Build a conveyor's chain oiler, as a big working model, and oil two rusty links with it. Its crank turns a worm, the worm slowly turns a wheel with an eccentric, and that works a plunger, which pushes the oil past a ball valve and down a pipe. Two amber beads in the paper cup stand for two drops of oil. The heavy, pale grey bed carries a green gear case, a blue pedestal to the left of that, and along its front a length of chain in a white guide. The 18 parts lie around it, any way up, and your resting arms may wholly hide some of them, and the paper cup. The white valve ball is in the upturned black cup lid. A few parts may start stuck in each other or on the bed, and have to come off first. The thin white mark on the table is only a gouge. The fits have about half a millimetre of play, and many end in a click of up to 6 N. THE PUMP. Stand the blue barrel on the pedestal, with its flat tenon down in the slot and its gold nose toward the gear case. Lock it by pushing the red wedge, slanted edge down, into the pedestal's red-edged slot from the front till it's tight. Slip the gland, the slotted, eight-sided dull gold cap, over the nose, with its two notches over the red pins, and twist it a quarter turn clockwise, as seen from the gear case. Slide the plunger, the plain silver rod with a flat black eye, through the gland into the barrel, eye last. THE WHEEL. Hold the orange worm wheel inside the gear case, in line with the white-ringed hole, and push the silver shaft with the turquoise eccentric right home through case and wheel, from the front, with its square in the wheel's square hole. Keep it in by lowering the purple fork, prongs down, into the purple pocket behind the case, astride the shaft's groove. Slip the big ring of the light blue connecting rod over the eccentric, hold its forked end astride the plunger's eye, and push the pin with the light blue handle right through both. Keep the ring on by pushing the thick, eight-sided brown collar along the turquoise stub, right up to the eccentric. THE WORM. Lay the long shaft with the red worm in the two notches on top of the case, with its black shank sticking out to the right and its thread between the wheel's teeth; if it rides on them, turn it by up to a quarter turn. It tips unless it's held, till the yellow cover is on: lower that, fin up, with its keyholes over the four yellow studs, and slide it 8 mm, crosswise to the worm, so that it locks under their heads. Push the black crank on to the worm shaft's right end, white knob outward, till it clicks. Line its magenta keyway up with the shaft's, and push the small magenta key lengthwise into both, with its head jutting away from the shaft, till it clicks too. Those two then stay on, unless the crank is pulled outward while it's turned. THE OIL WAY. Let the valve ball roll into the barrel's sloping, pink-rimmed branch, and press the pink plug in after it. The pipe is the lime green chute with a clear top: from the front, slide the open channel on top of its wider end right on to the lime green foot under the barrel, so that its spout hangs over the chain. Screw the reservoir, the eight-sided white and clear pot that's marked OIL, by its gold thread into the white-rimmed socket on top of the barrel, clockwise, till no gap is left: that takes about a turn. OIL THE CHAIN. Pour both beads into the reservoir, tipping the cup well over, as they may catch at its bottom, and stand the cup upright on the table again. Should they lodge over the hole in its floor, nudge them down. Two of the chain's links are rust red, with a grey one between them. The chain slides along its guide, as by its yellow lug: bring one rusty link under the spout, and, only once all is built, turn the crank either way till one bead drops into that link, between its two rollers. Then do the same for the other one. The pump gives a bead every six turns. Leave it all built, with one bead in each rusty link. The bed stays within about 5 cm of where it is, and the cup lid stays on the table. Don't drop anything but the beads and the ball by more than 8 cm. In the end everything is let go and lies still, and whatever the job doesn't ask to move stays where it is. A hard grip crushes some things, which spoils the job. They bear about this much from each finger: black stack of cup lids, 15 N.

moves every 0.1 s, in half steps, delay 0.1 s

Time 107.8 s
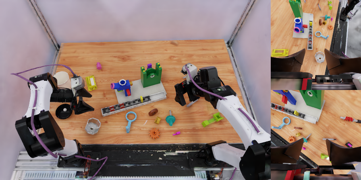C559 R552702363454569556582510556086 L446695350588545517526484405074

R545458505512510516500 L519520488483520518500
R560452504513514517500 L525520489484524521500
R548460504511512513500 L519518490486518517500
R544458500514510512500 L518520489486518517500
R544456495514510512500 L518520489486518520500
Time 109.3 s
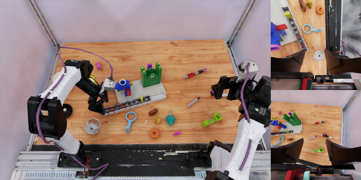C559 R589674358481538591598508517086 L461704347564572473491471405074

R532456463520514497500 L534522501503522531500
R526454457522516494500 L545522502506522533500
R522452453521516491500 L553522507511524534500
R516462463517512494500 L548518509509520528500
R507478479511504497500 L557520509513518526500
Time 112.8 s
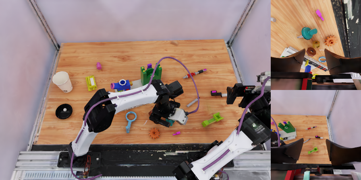C559 R597662347501521598600499499086 L525724341524596486449500414074

L496516491
L496510495
L500504500
hold
hold
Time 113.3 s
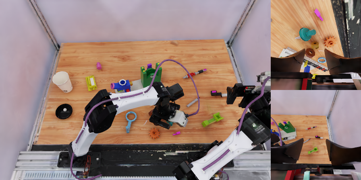C559 R597662347501521598600499499086 L525726340522597487450500414074

hold
hold
L497516501500500500478
L496532500502498501478
L495538502502498501484
L502534501
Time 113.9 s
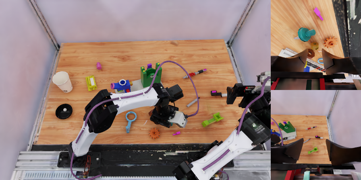C559 R597662347501521598600499499086 L524729340521597487450499413053

L510526503
L511522501
L509514500
L508514498
L508514498
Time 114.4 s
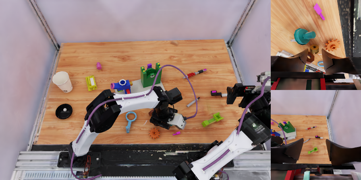C559 R597662346501521598600499499086 L524734340521597488451500413053

L506516497
L505520496
L504514498
L505508498
L505502498
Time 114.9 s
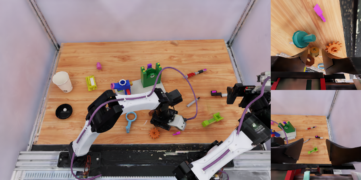C559 R598662347501521598600499499086 L525737340522597488451500413053

L504500498
L503498499
L501498498500500500460
L501498498500500500460
L501498498500500500460
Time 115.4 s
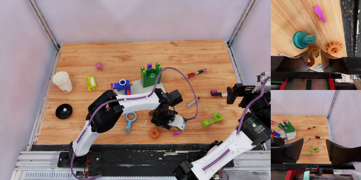C559 R598662347501521598600499499086 L525737340522597488451500413038

L501498498500500500467
L500498500500500500467
L500498500500500500467
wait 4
R480518512499484502500 L499474502
R458534525497466501500 L499450502
R440550533497450501500 L503430506502500497490
R427556537497442501500 L513412514506502494490
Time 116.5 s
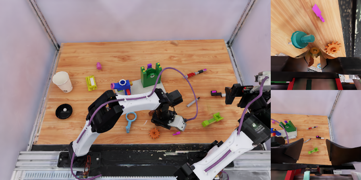C559 R595664348494521598600499506086 L525736339520597487451499413034

R425556531500440500500 L520414525516504488490
R418554527503438499500 L523420536522504485490
R414550518504438498500 L524434543529506482490
R408546512505438498500 L530440549533508478490
R433530506505454498500 L531444543529508477490
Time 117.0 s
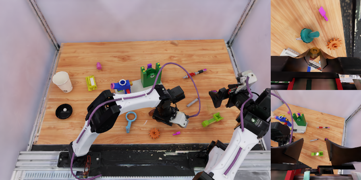C559 R581675353461524589592501540086 L527730343522597494451505413034

R431532500507454499500 L533452544530508476490
R427534495507452499500 L530462544531508478490
R435532493504458500500 L525468537527508481490
R429536487502454504500 L527466541530508480490
R426538484504454505500 L531462543532508477490
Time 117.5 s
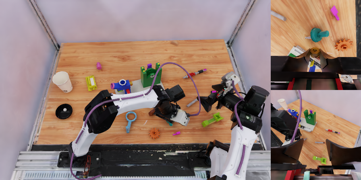C559 R569682354440523577579499562086 L530729349528596505450520416034

R434534483502458504500 L528460539528506479490
R452524484502468504500 L531458543532506477490
R477504492503482502500 L533456546534506476490
R486502492502488504500 L532458550540506474490
R486502492500490504500 L532454553543504473490
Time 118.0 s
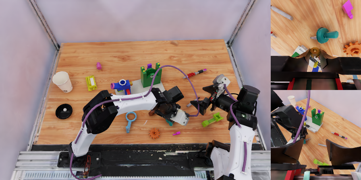C559 R562686353429522567568498573086 L532730354534593517450533420034

R486502492500490504500 L534450554544504472490
R486504492500490504500 L534444554544504470490
R486504492500492504500 L533438555544502470490
R491504492498494503500 L530436556546500471490
R494502494 L529430555546500471490
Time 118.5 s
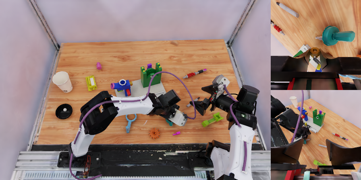C559 R561687352426520564565498576086 L533732360541585533453551428034

L523428552546498471490
L520422550546498471490
L518416549548496472490
L516412548548494472490
L513410546548492472490
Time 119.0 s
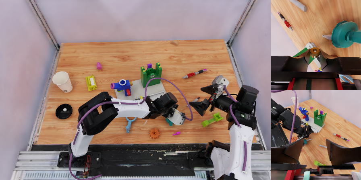C559 R560686352425520564565498576086 L533730366546575548457566438034

L508408543547490474490
L502404540547488474490
L499400538547488474490
L494398536547486474490
R501496503 L489396535545484473490
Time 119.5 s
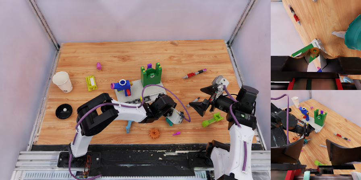C559 R560687351425520563565500576086 L531726370547561563464579450034

R501496503 L486394533544482474490
R501496503 L482394531544480474490
R501496503 L478392527543480476490
R502496504 L474394522543478476490
R502498504 L470394520541476477490
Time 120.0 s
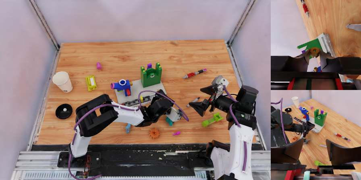C559 R560687351425520563564500576086 L528720374544546577472589463034

R502498504 L467394518541474477490
R502498504 L462394515541472477490
R502498504 L456396512538470478490
R502498504 L454400508535470478490
R502498501 L450402506533468478490
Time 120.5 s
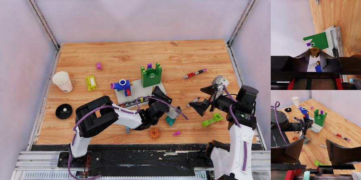C559 R560687351425520563565499576086 L522713375536530589480595476034

L447406504533468478490
L444412501531466478490
L443418500531466478490
L440426501528464479490
L435436502525462480490
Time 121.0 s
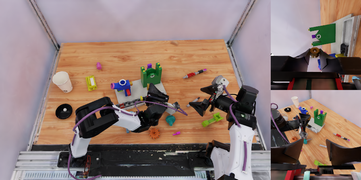C559 R560687352426521564565499576086 L515705376522515596488598487034

L433454508522462481490
L430472514520462481490
L439498527516466484490
L447520537513470489490
L456530549509478492490
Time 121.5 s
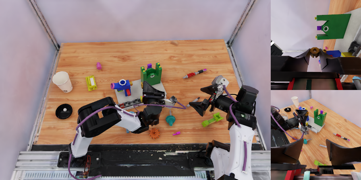C559 R560687352426521564565499576086 L507701377506504600497600496034

L470526552509486492490
L482516552509492489490
L492506551510496487490
L500498544510498487490
L502494538510500487490
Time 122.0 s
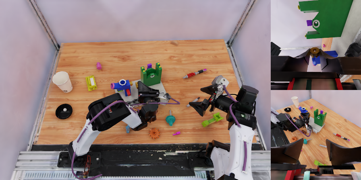C559 R560687352426521564565499576086 L501712385497504600496600496034

L502492533510502487490
L501490531509502489490
L499488530509500489490
L500486528509500489490
L501486526509500489490
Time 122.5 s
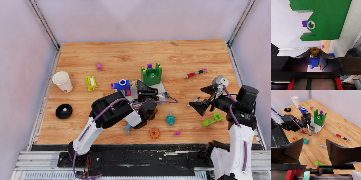C559 R560687352426521564565499576086 L500715388497503600496600496034

L496482519508500491490
L491478516508500491490
L493476512509500489490
L493476512508500491490
L494476510508500491490
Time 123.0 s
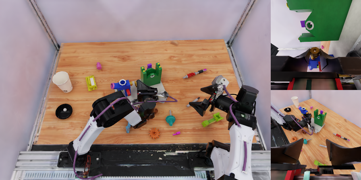C559 R560687352426521564565499576086 L500716390497503600497600497034

L494478510507500492490
L494478510507500492490
L494478510507500492490
L493480508506500494490
L497484505505500496490
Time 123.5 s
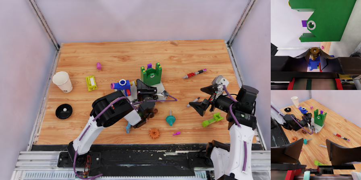C559 R560687352426521564565499576086 L499715391497502600500600498034

L500488500
L503490499
L501494498
L501496498
L501496498
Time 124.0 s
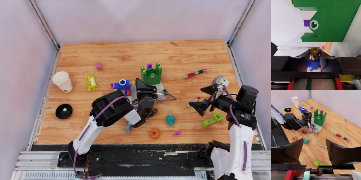C559 R560687352426521564565499576086 L499714391497500600501600500034

hold
hold
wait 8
L494502499
L488502498
L484502496
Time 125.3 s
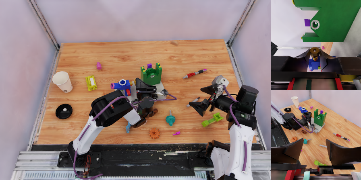C559 R560687352426521564565499576086 L498714391497500600501600500034

L489498499
L495496502
L498494503
L498494503
L498494503
L498494503
L498494503
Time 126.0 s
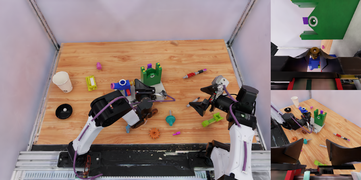C559 R560687352426521564565499576086 L497714390498501600500600499034

L499496502
hold
hold
L497500498
L492500498
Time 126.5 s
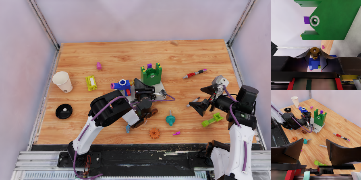C559 R560687352426521564565499576086 L497714390497500600501600500034

L487500495
L484500496
L484500496
L482500495
L486500497
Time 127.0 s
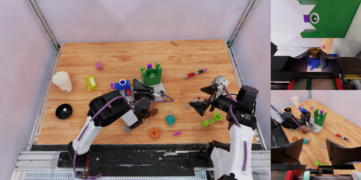C559 R560687352426521564565499576086 L495714390499500600500600500034

L488498498
L489498499
L492498498
L492498498
L492498498
L492498498
L492498498
